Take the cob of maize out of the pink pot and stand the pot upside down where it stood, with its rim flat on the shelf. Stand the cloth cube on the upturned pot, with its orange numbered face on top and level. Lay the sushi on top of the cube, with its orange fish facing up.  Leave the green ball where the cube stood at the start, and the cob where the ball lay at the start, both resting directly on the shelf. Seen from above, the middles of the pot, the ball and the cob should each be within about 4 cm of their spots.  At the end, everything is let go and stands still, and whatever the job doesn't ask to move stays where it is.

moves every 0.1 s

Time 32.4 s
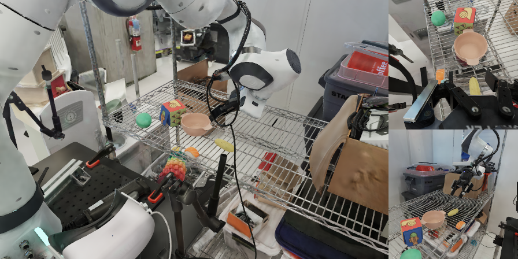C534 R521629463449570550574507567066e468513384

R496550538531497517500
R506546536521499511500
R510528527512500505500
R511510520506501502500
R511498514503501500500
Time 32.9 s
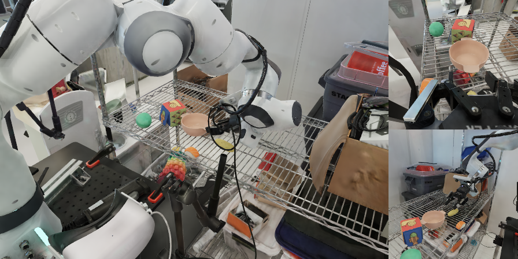C534 R519643471440551561571501570066e479533383

R509495509
R507497506
R504500504
R503502503
R502503502
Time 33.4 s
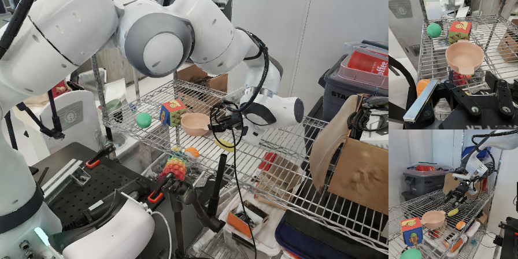C534 R521642473440551562571499570066e479533383

R502503501
R501501501
hold
hold
hold
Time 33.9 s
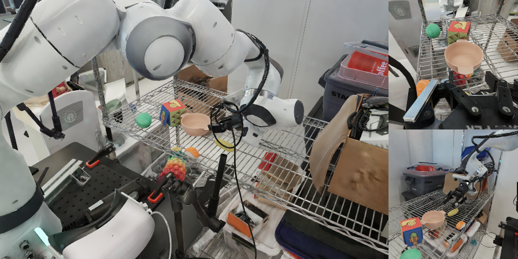C534 R521642473440550562572500569066e479535383

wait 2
R494508505500501500500
R489515511
R485520515
R483524518
R485522517
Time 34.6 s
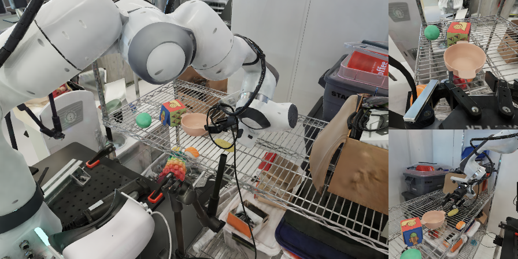C534 R517646477439548563573501569066e479537384

R487518515
R491514511499501497500
R494511507500501497500
R497508504500501497500
R499507501500500497500
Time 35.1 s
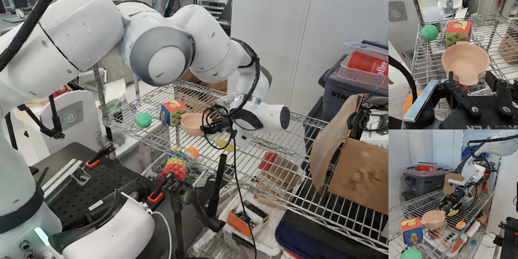C534 R514648481439548564573502568066e479538386

R499507500499500497500
R499506500499500497500
R499506500499500497500
R499506500500500497500
R498505499500500497460
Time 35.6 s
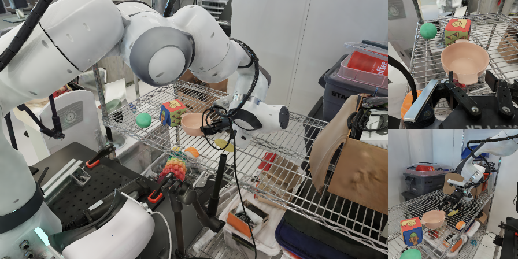C534 R514650481440549564573501568065e479538387

R498503499500500498460
R499500498500500499460
R500498498500500500460
R500497498500500500460
R500497498500500500460
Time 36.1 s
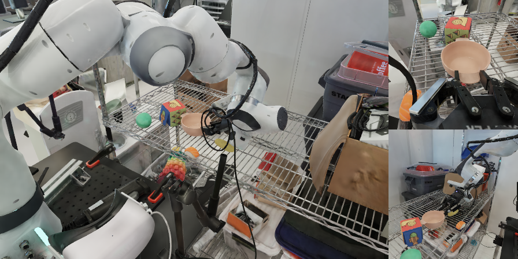C534 R514651482441549564573500568046e479538387

R500497498500500500460
R500497498
R500497498
R499498499
R499498500
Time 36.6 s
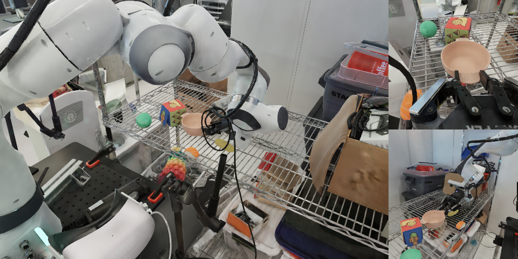C534 R514650481441550564574500568046e478537387

hold
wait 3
R504486494
R509471488
R509459483511496486490
R507451479522492473490
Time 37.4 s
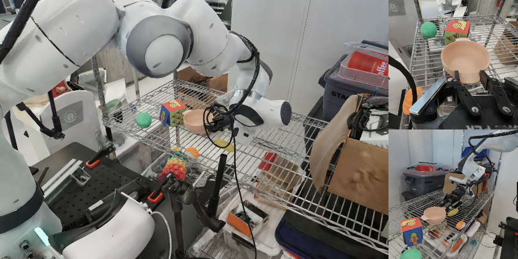C534 R517644479444550565572490569046e478533385

R503454478530489461490
R497467482523491468490
R493474485524490465490
R492483490518492473490
R493482493522490466490
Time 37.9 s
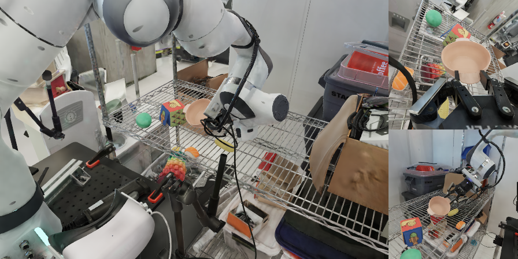C534 R518633474457550575548442566046e474517377

R496486495517492472490
R498481495520490465490
R499483496516492471490
R499478496519489464490
R500481497515491471490
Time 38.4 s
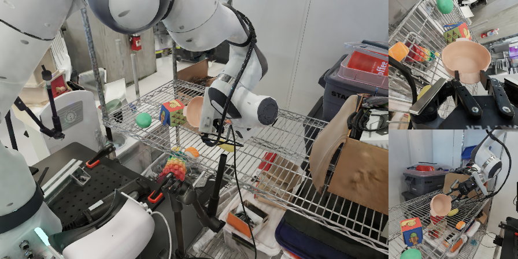C534 R517628472467547582511416553046e471510372

R500478497518489464490
R501481499515491470490
R498479502517488463490
R498482503513491470490
R496479505516488462490
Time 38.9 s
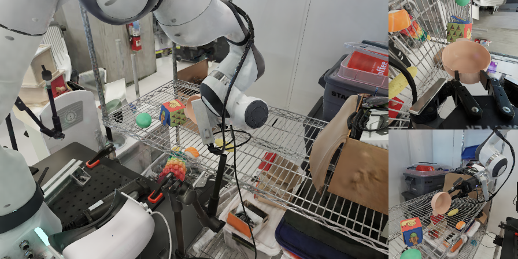C534 R516623471474543586469412535046e469505368

R498482505513490469490
R495485510515487462490
R497489510511490469490
R493491516514487462490
R495492515511490468490
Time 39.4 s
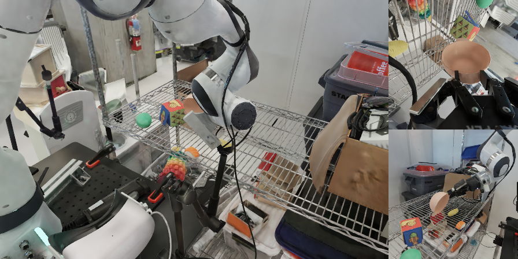C534 R512621473478540589430430514046e468504366

R495499518513486461490
R499500515511489469490
R500506518513485461490
R503505517511488469490
R504514519512486466490
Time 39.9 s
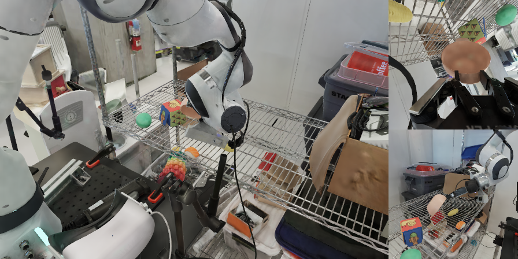C534 R507623476479538590406465493046e469505367

R506521522513484462490
R509526525512487468490
R511529527509491477490
R512528526506495487490
R513525523503498492490
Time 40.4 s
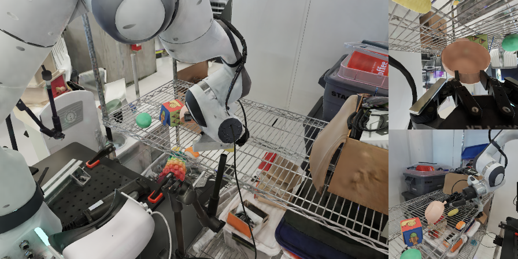C534 R505632479477537590403496477046e473512369

R516525513497499494490
R519525504492500494490
R519527499488500494490
R518530496485499494490
R514531497485498495490
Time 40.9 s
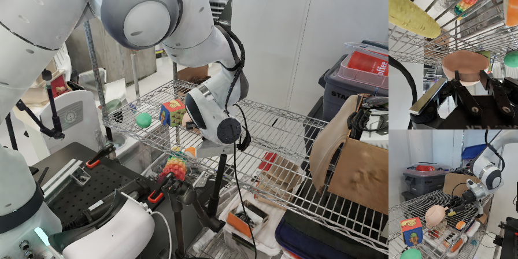C534 R507642476480548585402499478046e474514372

R512530499485498495490
R511525502487498496490
R511522505489499497490
R510518507492499498490
R510517507493499498490
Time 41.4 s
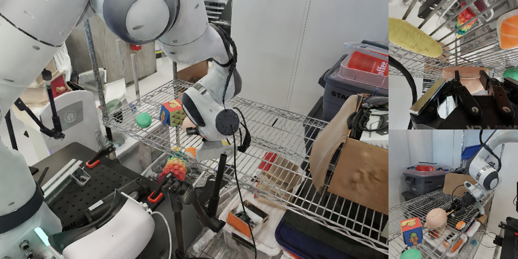C534 R508650474482561577402499478045e473515377

R510513508495499499490
R511510509497499499490
R510508510e507513502
R510507510
R510507510499499500521
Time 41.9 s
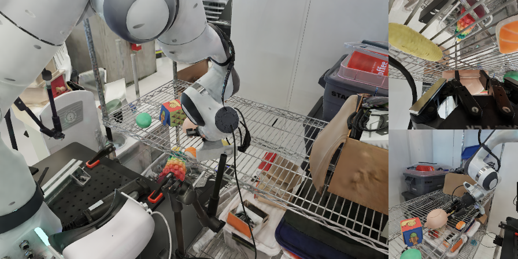C534 R508652473482564575403499477045e472515379

R510506511500499500521
R509504511500500500521
R507502509501500500514
R505500506501500500505
R503498502
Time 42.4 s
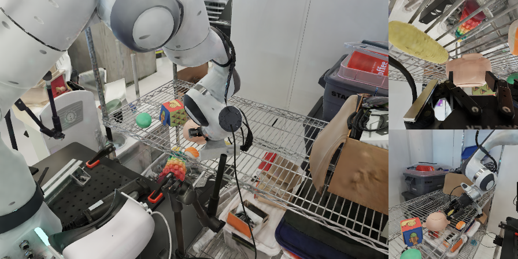C534 R510654476482564575403499477066e474518379

R501497500
R500497498
R499498498
R498498498
R497499498
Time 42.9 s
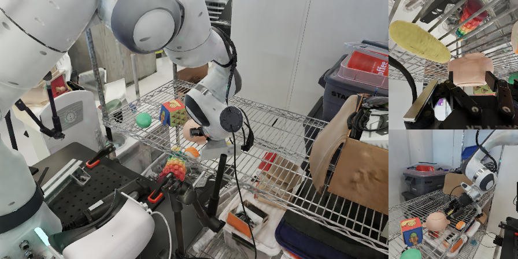C534 R511653476482564575403499477066e474519379

R497499498
R497499498
R497499498
R497499498
R498499498
R499498499
R499498499
R500498499
R500498499
R500498499
R500498499
hold
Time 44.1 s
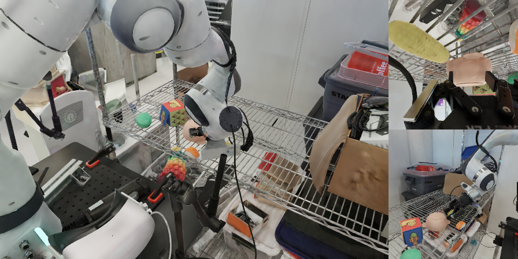C534 R510653476482564575403499477066e474518379

hold
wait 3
R502487494
R503474488
R504450484494499503500
R502430483487498508500
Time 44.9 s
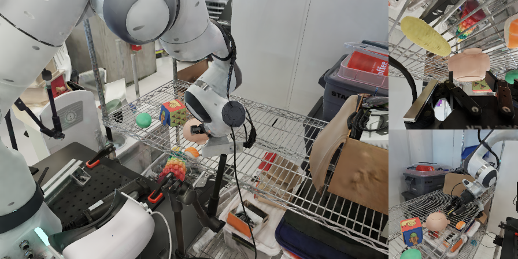C534 R512647473481565573403498476066e471513378

R484429503477498508523
R466436524470498506523
R446459546464498498520
R435480559461497491510
R436498562462496480500
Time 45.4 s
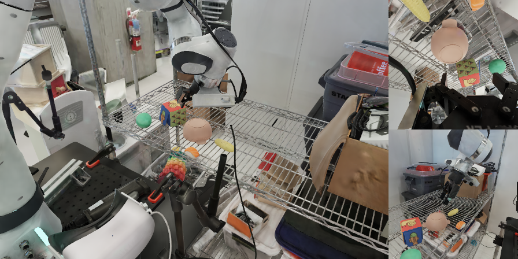C534 R498628483476588540405487471089e450498388

R445508563464494470500
R455512565467492463500
R462514568470490459500
R474520567474490462500
R486526566477490466500
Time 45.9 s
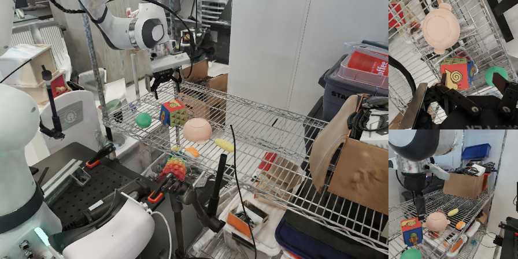C534 R475630503515599498411513457089e425503410

R503528555485494475500
R515527544491497483500
R519521530496499490500e501544527
R517512521498501494500e505530517
R510506516499501497500
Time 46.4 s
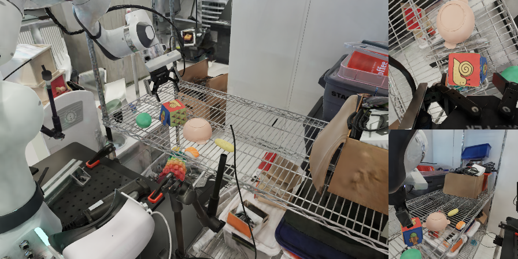C534 R478636512532594489416522450089e419516421

R503503514
R498503512
R496505511
R496506510
R498505509
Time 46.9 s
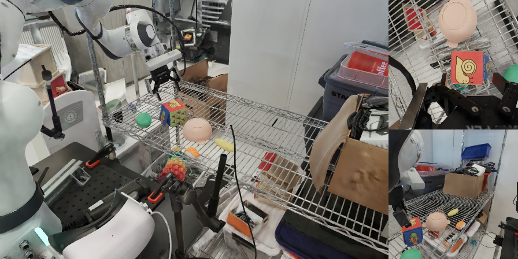C534 R478637514532594488416523451089e419518422

R500503506
R501500503
hold
R500498499
R500498498
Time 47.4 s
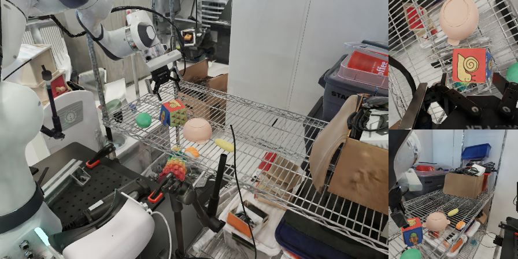C534 R478637516533594489416523451089e420520423

R499499498
R498499498
R498499498
R498499498
R499498498
R499498498
R499498498
R499498498
R499498498
R499499498
R499499498
R499499498
R499500498
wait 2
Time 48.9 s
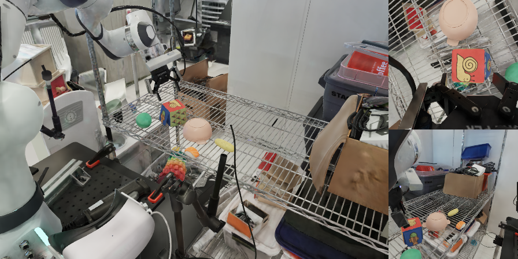C534 R478637515532594488416523451089e420519423

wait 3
R502510499500499499500
R503519496500498499500
R504526495
R504531498
R508530503
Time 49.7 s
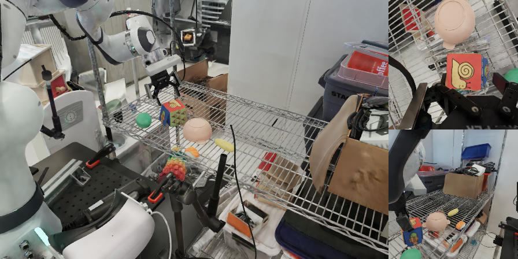C534 R478642512532594487416522450089e420520423

R512527507
R514523509502499501500
R514520511501499503500
R511521512498500508500
R508523511495501514500
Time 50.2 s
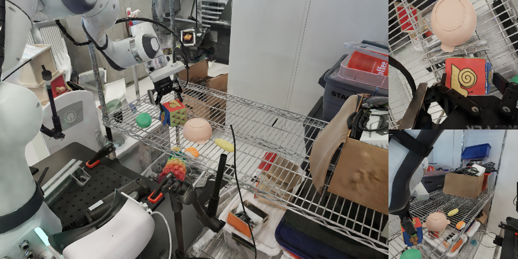C534 R480648510529594484415518450089e423524424

R505523509493502517500
R502523510493502518500
R501521511495501513500
R499520512498500509500
R497520511499499506500
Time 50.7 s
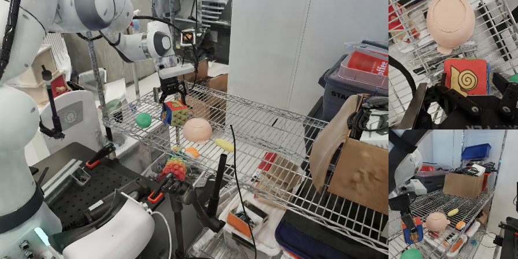C534 R482649510516596477413503451089e430531425

R495520509500499505500
R494520509500499505460
R494520508501499505460
R494520507500499505460
R492524503500499505460
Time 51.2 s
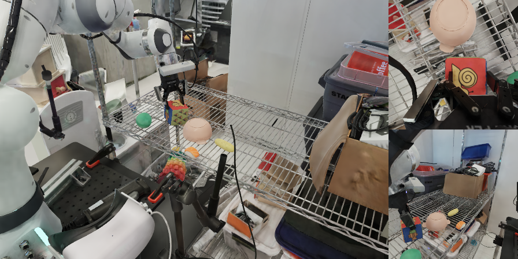C534 R482646512516596477413503451062e431532425

R493528503500499505460
R495533501500499504460
R495536500500499504460
R496537500500499504460
R496537500500499504460
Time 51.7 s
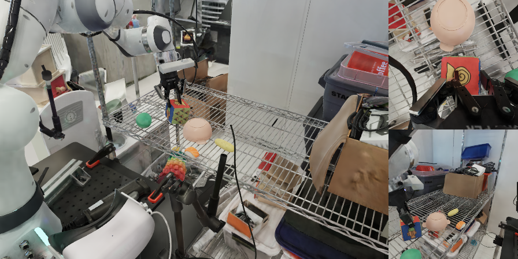C534 R482644513516596477413503451046e430531425

R496537500500499504460
R496537500500499504490
R496537500500499504490
R496538500500499504490
R496538499500499504490
R496538499500499504490
R496538499500499504490
R496538499500499504490
R496538499500499504490
R496538499500499504490
R496538499500499504490
R496538499500499504490
R496538499500499504490
R498513499500499504514
R500489499500499504500
R499490499500499504500
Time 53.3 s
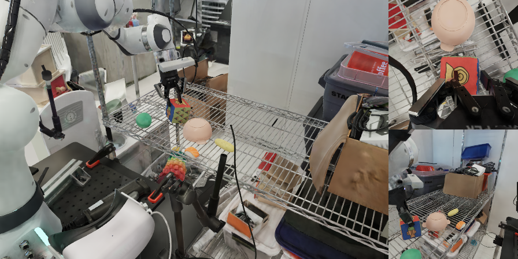C534 R482643513516596477413503451053e430530425

R499493498500499504496
R498498499500500504489
R496502499500500504488
R496504499500500504539
R496504499500499504540
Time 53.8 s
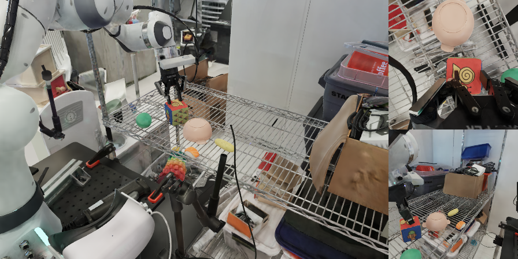C534 R482641512514596477413501451050e431529425

R498503499500499503540
R500503500500500501535
R501502500500500500526
R501502501500500500516
R500502501500500500507
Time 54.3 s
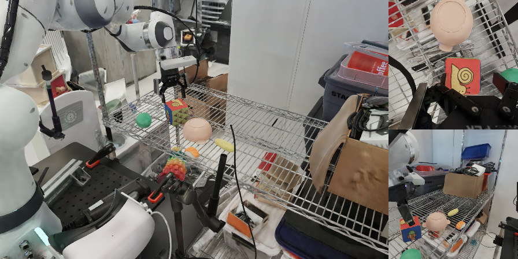C534 R482641512512597477413499451089e431529425

R500502501
R500502501
R500501501
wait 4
R500494506500501505500
R499488511499502511500
R499486514499503515500
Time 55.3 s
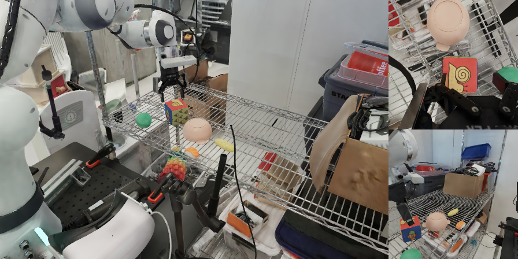C534 R480639512507597475413494452089e432531425

R502488517500503517500
R504495514501502513500
R505501512502502508500
R504504509502501504500
R501503507501501503500
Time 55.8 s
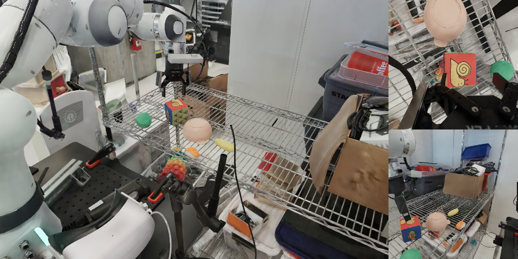C534 R481637515495597474413483454089e437539425

R500501506
R501499505
R503499504
R504500501
R503500500
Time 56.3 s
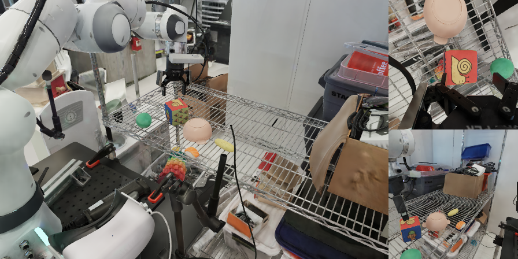C534 R481637516493597475413482455089e438543426

hold
hold
hold
hold
hold
